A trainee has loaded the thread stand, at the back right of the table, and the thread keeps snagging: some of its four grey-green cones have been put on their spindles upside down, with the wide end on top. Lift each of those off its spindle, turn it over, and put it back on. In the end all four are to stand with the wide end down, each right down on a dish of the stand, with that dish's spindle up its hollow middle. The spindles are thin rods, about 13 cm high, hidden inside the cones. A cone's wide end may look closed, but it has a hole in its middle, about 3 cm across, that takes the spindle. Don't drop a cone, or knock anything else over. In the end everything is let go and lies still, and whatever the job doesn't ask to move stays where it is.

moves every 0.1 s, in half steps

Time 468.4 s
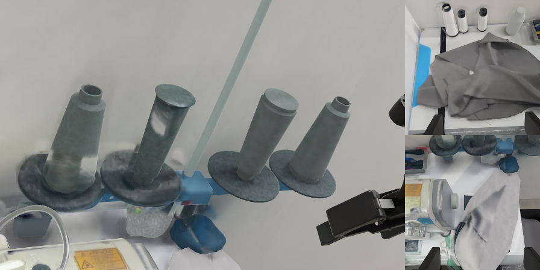C531 R581610399479589541589501545087 L418606318478587545589499545087

R503504515485508503500
R505510531471516506500
R509512552453526514500
R511514557444530521500
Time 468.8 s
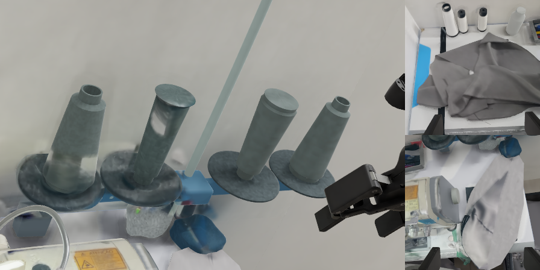C531 R583612405477594524593514534087 L418606318478587545589499545087

R512512572434534534500
R510512578430536540500
R512510590428540556500
R512508595428544565500
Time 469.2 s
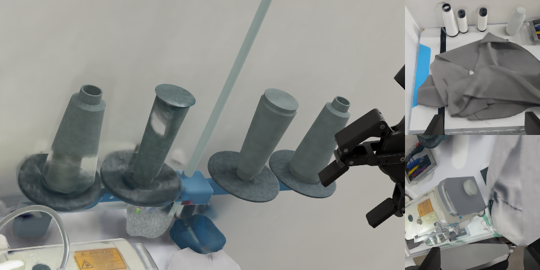C531 R584614417458591495591542504087 L418606318478587545589499545087

R513510605431550578500
R513510609435554585500
R516516616439558589500
R517518618443560590500
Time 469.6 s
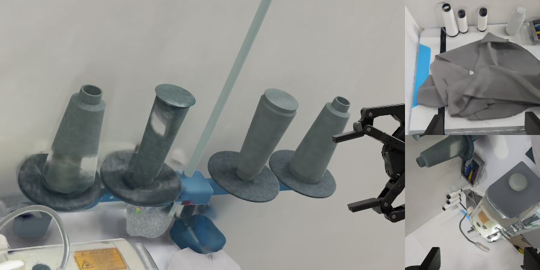C531 R587616439411544487544573448087 L418606318478587545589499545087

R520530620447564587500
R520538620448566585500
R523550620449566577500
R523558620449566568500
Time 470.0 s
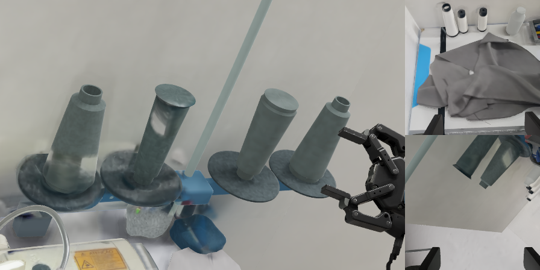C531 R590622458401498516487561422087 L418606318478587545589499545087

R523570615451566553500
R520578609451564545500
R518582601453560533500
R519584594453556526500
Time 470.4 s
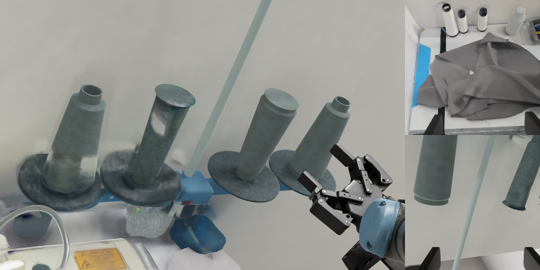C531 R594637481423482561437522426087 L418606318478587545589499545087

R516582583457550514500
R516578576460546509500
R513566561468536503500
R511554553475530499500
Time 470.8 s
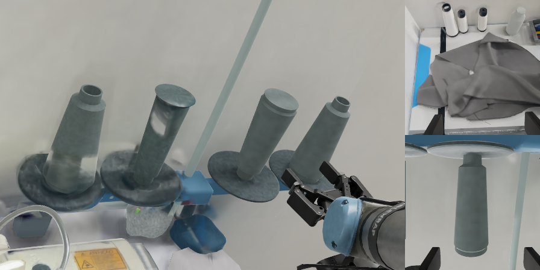C531 R597650494443496582418502443087 L418606318478587545589499545087

R506530529485516498500
R501512514494508499500
hold
hold
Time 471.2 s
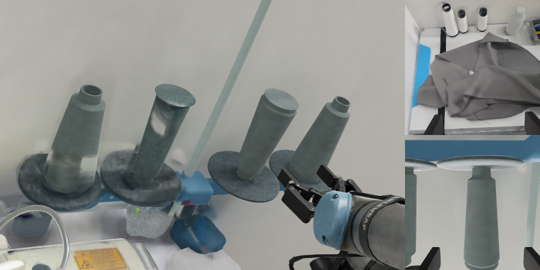C531 R598653496448500585415500448087 L418606318478587545589499545087

hold
hold
R488500516
R477502531
R460508553
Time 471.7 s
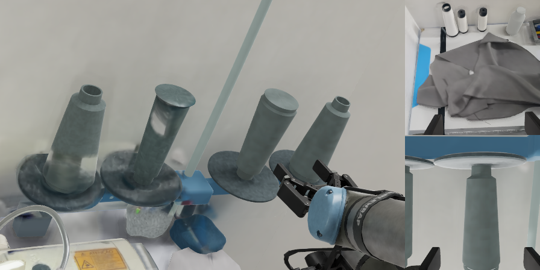C531 R595653500448500585415500448087 L418606318478587545589499545087

R453512565
R448514574
R451514573
R459514562500498500493
